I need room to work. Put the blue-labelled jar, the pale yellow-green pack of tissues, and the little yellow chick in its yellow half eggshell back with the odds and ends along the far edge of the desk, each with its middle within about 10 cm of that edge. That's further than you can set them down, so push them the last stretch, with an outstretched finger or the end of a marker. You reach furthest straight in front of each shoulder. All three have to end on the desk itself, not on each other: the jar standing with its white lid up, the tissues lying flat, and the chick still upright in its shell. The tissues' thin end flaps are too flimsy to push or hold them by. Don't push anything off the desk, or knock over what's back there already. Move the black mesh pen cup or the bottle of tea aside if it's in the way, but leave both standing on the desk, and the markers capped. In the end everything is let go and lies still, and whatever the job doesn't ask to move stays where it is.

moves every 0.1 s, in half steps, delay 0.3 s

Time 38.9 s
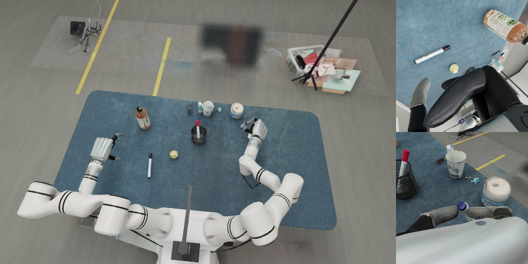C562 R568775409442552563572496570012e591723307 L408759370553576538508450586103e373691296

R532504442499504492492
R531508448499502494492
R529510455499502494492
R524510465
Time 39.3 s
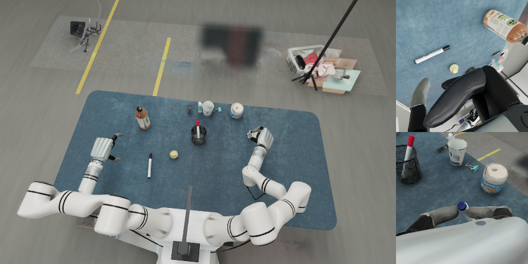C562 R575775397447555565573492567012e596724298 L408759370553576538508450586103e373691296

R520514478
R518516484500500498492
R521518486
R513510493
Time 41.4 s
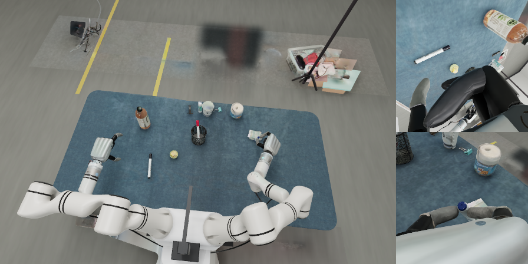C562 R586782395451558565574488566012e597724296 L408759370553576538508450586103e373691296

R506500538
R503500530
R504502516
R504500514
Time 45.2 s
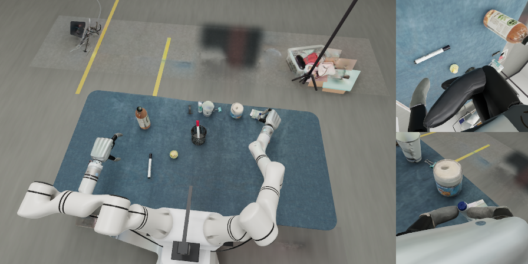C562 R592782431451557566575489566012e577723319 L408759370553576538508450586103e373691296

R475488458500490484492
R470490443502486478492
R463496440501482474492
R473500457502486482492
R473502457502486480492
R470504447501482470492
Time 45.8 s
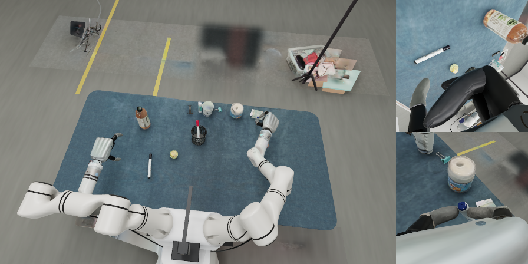C562 R587781423453563562567480571012e585723314 L408759370553576538508450586103e373691296

R461510440501478468492
R463512442502480468492
R465514441502480468492
R466516443501478468492
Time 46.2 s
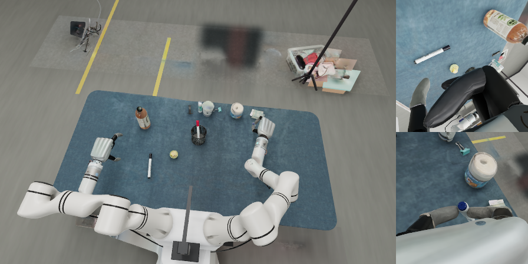C562 R580781413458571557553468579012e589723309 L408759370553576538508450586103e373691296

R468516443501478468492
R472516445501480468492
R472518445501480468492
R472520445501478468492
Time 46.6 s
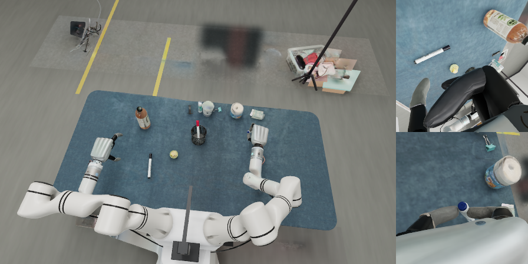C562 R573784402468579552531456585012e592725304 L408759370553576538508450586103e373691296

R476522444501478468492
R478522444501478468492
R478522444501478468492
R480524444501478468492
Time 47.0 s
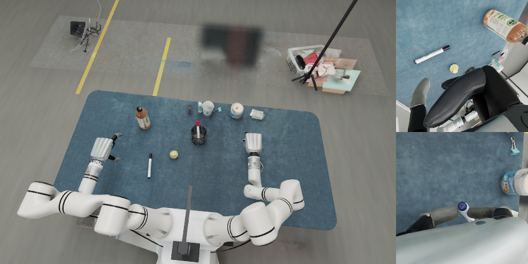C562 R567787391480585549506451587012e593726301 L408759370553576538508450586103e373691296

R482524444501478468492
R484524443501478468492
R488524443501480470492
R490524443502480468492
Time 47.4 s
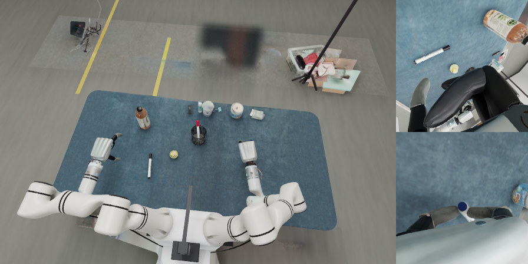C562 R563791380494588548481452586012e594726299 L408759370553576538508450586103e373691296

R490524443501478468492
R490524443501478468492
R496524442501480468492
R495524440501480470492
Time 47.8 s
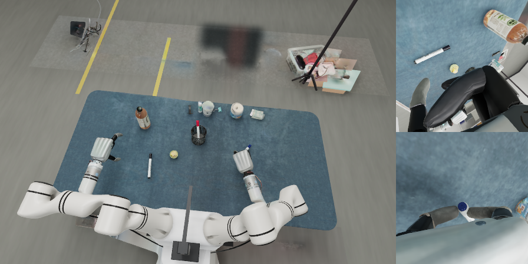C562 R560796369507587549457458580012e595727297 L408759370553576538508450586103e373691296

R495524438501478470492
R497524438501478468492
R499524436501480468492
R499524436499480470492
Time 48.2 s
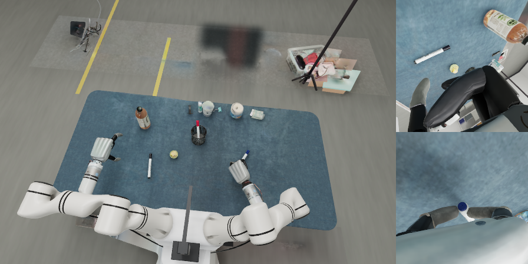C562 R558800358520583552437470571012e596728294 L408759370553576538508450586103e373691296

R499516458498488482492
R500514466498492486492
R498516464500490484492
R496518460498490486492
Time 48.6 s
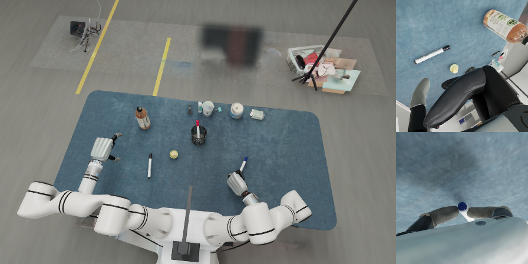C562 R558805346530577557422485561012e597728292 L408759370553576538508450586103e373691296

R499514468499492488492
R500510480499494492492
R500510486499496494492
R501512488
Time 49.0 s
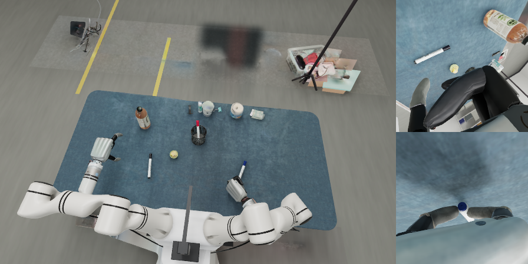C562 R558807340534573559417493556012e597729290 L408759370553576538508450586103e373691296

R500514486500496496492
R500512486499496494492
R500510486
R500512486500498496492
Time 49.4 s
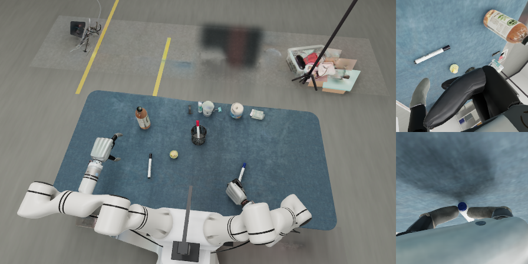C562 R558809337535572560416497554012e596729289 L408759370553576538508450586103e373691296

R501510490
R500504496
hold
hold
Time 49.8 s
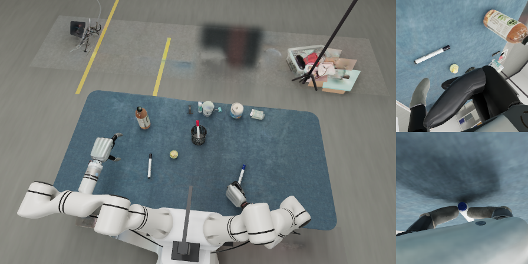C562 R558811335536571561415499552012e596731287 L408759370553576538508450586103e373691296

hold
R500500498500500500540
R500500498500500500540
R500502498498500500540
R500502498498500500528
R502500500500500500518
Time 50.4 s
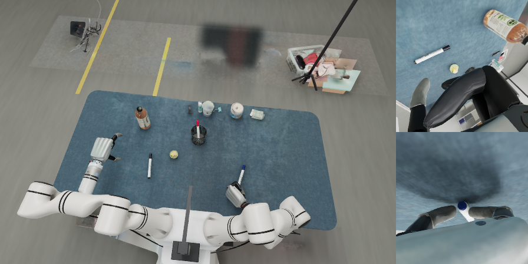C562 R558811335537570561415499552028e596731287 L408759370553576538508450586103e373691296

R502500500500500500508
R502500500500500500505
hold
hold
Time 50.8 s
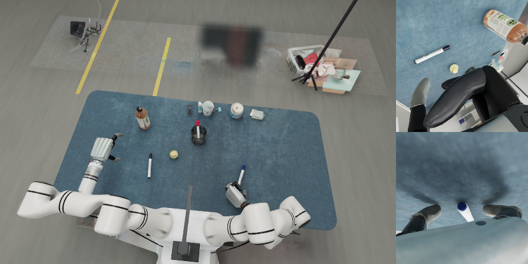C562 R557811335536571561415500552061e596730287 L408759370553576538508450586103e373691296

R506482501498502504500
R512464503499504510500
R525450505498510518500
R537446506495512525500
R547446509495516529500
R551448510495516531500
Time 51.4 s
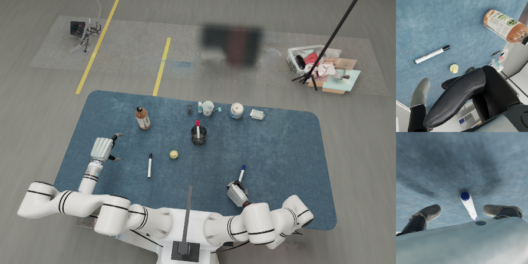C562 R560807335534573559416496554062e598727288 L408759370553576538508450586103e373691296

R555448510496518533500
R562448513497518530500
R558456512499514524500
R554462512500510516500
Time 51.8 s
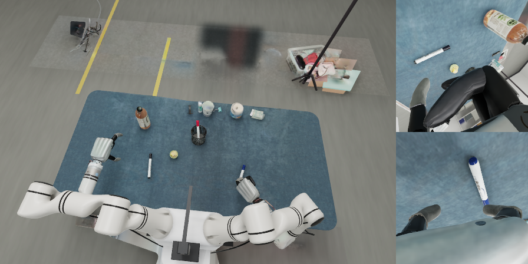C562 R569797336523583551426481564062e603719288 L408759370553576538508450586103e373691296

R533458506499506506500
R513450505
R498470502
R498490500
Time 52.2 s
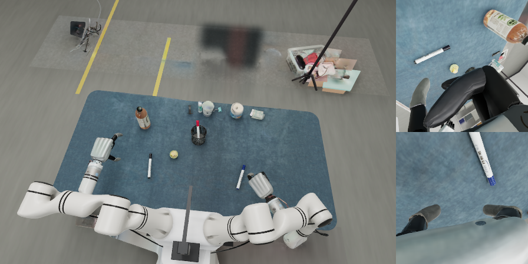C562 R580788338513587548436471571062e607712286 L408759370553576538508450586103e373691296

hold
hold
hold
hold
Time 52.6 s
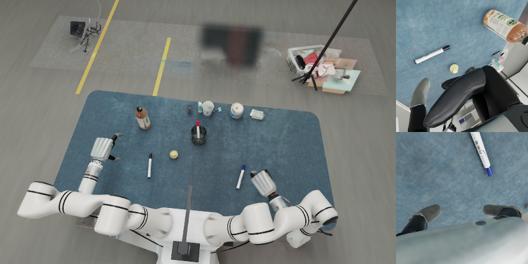C562 R581783339514587548436471571062e608707287 L408759370553576538508450586103e373691296

L516496502498500500473
L531494507496500500473
L551506510492500499491
L562522513490500501500
L562524511490502499500
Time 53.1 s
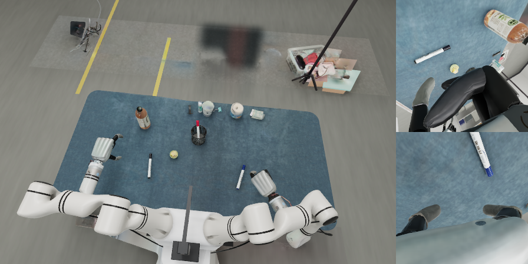C562 R581783339514587548436471571062e608707287 L409758370553576538509451587082e373691296

L559528510488500497500
L560534512486500500500
L570536511484500500500
L545520507490500499500
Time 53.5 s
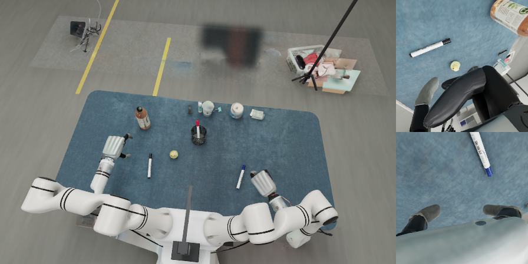C562 R581783339514587548436471571062e608707287 L420762373551580533509457590076e374693300

L547520507490500497500
L550532513486500502500
L572536510482502498500
L545522507488500499500
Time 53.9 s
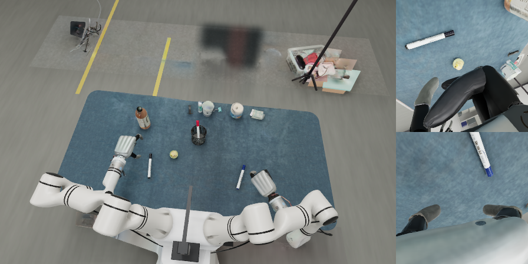C562 R581783339514587548436471571062e608707287 L430769374550583526509466593076e377697306

L545522507490500497500
L551534510486500502500
L566538511484500500500
L543522507490500499500
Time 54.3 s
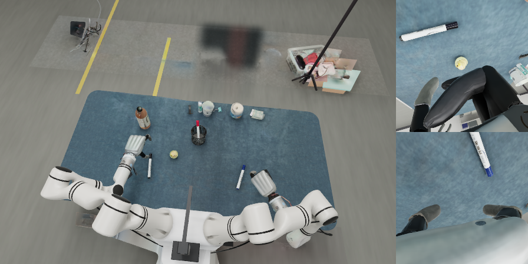C562 R581783339514587548436471571062e608707287 L440775376549585517509475596076e381702313

L541524508490500499500
L549536511486500502500
L566540511484500500500
L543524507492500501500
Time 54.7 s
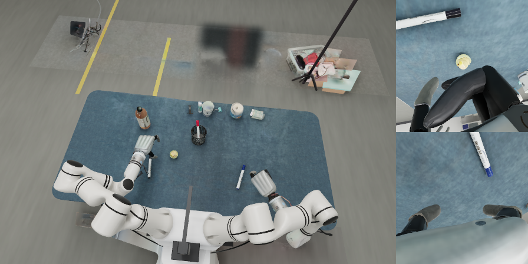C562 R581783339514587548436471571062e608707287 L449781378548587509509484598076e387707320

L535524506494500501500
L533530508492500501500
L537528506492502499500
L531522505494500501500
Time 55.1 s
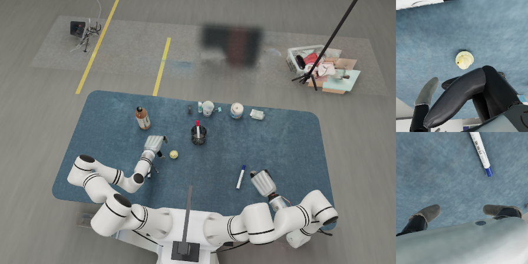C562 R581783339514587548436471571062e608707287 L459788380547588502509492599076e394711327

L523520506
L519516504498500500500
L510516503
L510514501496500500500
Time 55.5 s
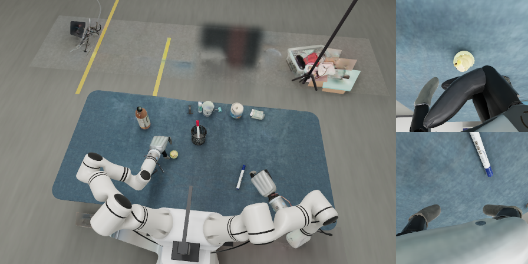C562 R580783339514587548436471571062e608707287 L465793381547588498509497600076e400714330

L510512501
L510512503
L510514501
L508510499
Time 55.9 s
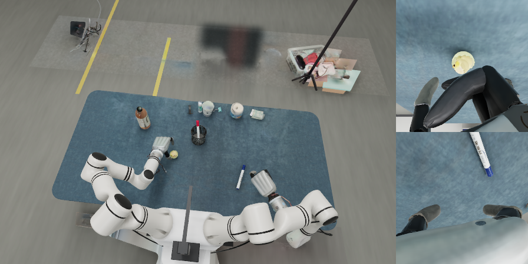C562 R580783339514587548436471571062e608707287 L467796382546589497509499600076e402716331

L506504499
hold
hold
hold
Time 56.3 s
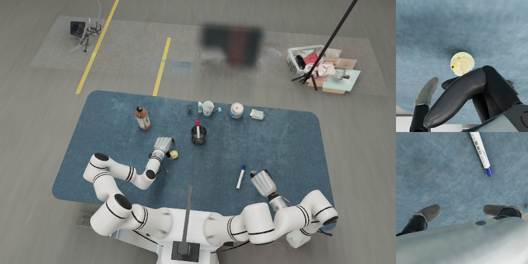C562 R580783339514587548436471571062e608707287 L468798382546589496509499600076e404718331

L502518500
L502534500
L500538496
L498526498
L498522498
L498520498
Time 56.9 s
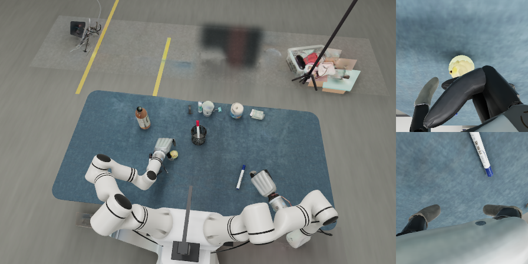C562 R580783339514587548436471571062e608707287 L468802382546588497509499600076e405720331

L500518498
L500516500
L498516498
L498516498
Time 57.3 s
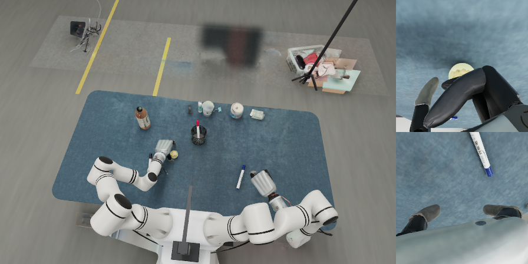C562 R580783339514587548436471571062e608707287 L468807382546589496509499600076e406723330

L498514498
L500508498
L498504498
hold
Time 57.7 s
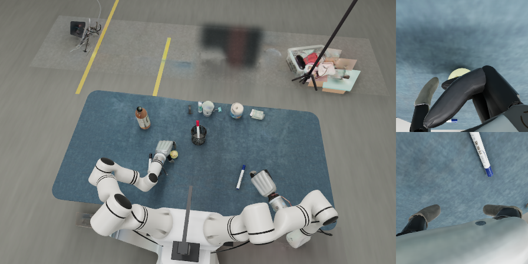C562 R580783339514587548436471571062e608707287 L468809382546589496509499600076e407724329

hold
L498502500498500500494
L498502500498500500494
L498500500500500500488
L498498502500500500488
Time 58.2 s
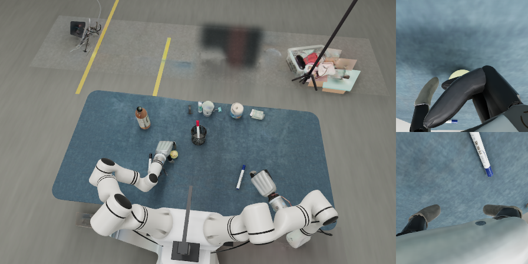C562 R580783339514587548436471571062e608707287 L469810382546589496509499600076e407725329

L498498502500500500488
L498500500500500500488
L502500498500500500488
L502500498500500500488
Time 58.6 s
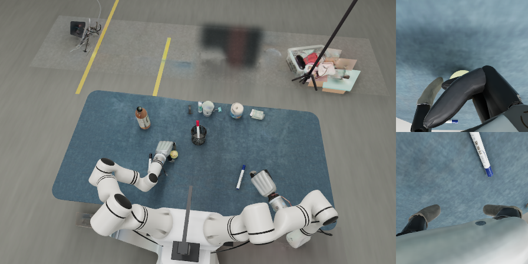C562 R580783339514587548436471571062e608707287 L468810382546589496510500600058e407725329

L502500500500500500488
L502500500500500500488
L500500500500500500494
L500500500500500500494
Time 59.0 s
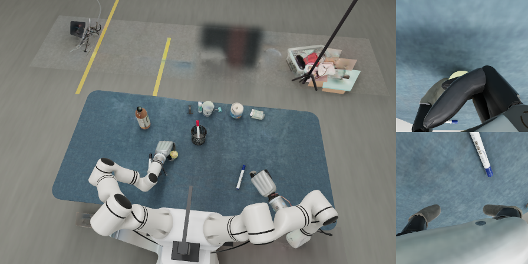C562 R580783339514587548436471571062e608707287 L468810382546589496509500600041e407724329

L501488510500500500494
L500474520500498500504
L499468544500496500500
L499472561
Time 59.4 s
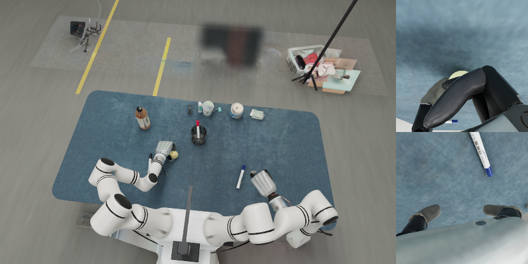C562 R580783339514587548436471571062e608707287 L468810382546589496509500600041e407724329

L498478573502494500500
L496482575502492500500
L497486567
L497488569500494500500
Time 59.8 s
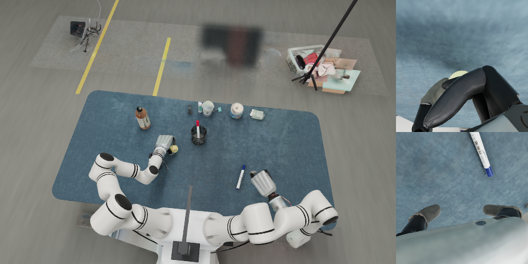C562 R580783339514587548436471571062e608707287 L468805391546588496507501600041e408720333

L498490573500492500500
L500488572502492500500
L502494570500494500500
L502498572500494500500
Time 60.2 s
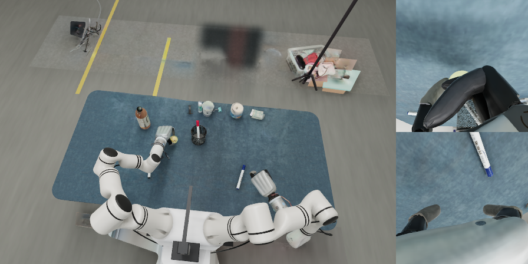C562 R580783339514587548436471571062e608707287 L467803405547588499502501600041e413716337

L502498554
L503504546500496500500
L503510544
L502506536
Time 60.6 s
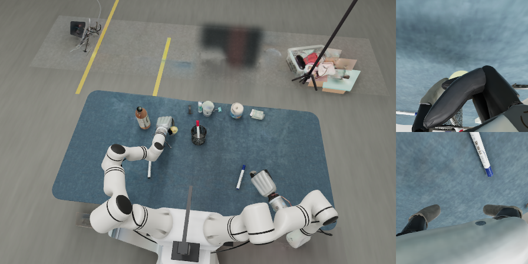C562 R580783339514587548436471571062e608707287 L467802419546589501497500600041e420716340

L501512526500498500500
L502516522
L504516518
L503508512
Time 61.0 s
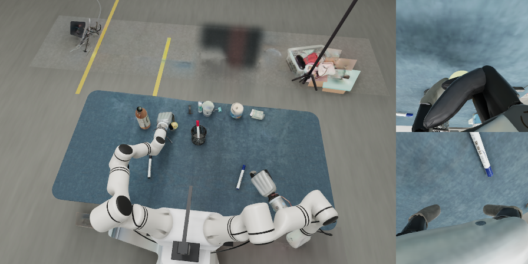C562 R580783339514587548436471571062e608707287 L467804427546589502495500600041e427717341

L501508508
L503512506
L502514502
L502514502
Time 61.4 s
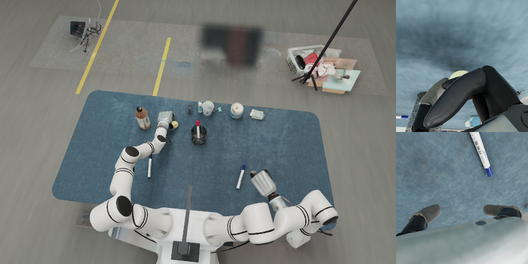C562 R580783339514587548436471571062e608707287 L467806430546589502494500600041e432721340

L500512502
L502510502500498500500
L502504502
L502504500
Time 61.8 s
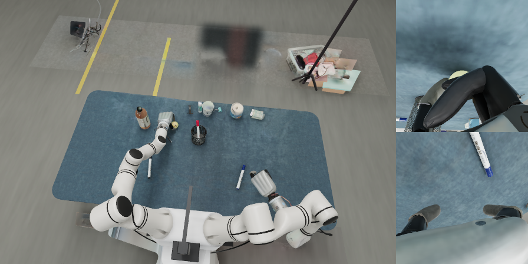C562 R580783339514587548436471571063e608707287 L467809430546589502494500600041e435723338

L502504498
L502502496
L504502496
hold
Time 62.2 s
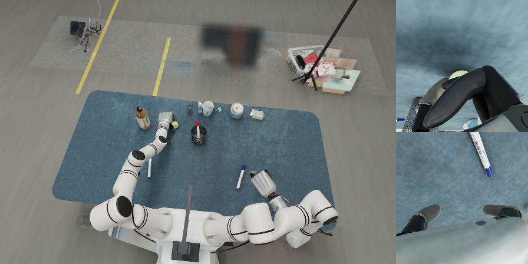C562 R580783339514587548436471571063e608707287 L467810431546588503493500600041e438724337

hold
hold
hold
L500502498500502500540
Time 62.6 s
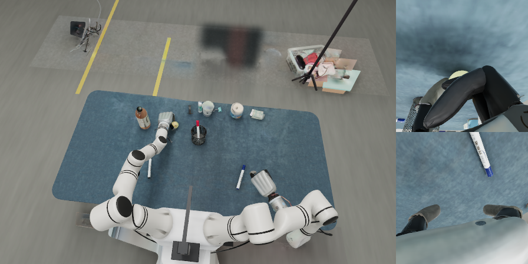C562 R580783339514587548436471571063e608707287 L467810431546589503493500600041e437724337

L500502498500502500540
L500500500500500500522
L498498504500500500506
L498498504
L500496502
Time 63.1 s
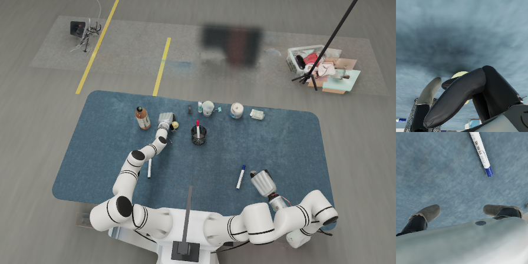C562 R580783339514587548436471571063e608707287 L467811430547588502494501600068e437724337

hold
L496472502
L494448503502500502500
L491440493507504505500
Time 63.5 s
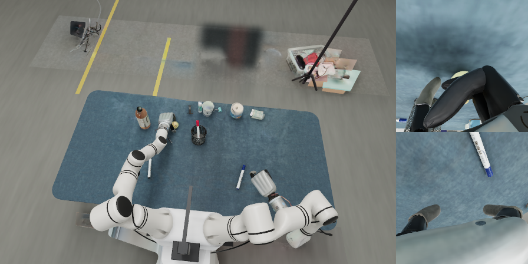C562 R580783339514587548436471571063e608707287 L468811430547588502494501600070e436724338

L488448479507508511500
L479460458510514517500
L474466445512518519500
L480484462507510511500
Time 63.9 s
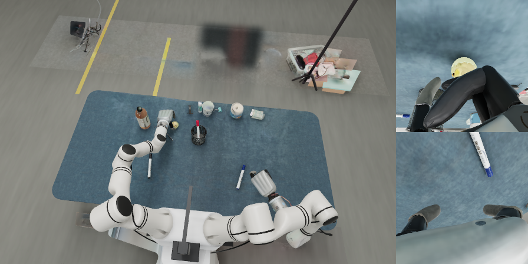C562 R580783339514587548436471571063e608707287 L467801429544590503497498600070e428717341

L480490460508512515500
L476490444513520523500
L481496456510514515500
L479496458510514517500
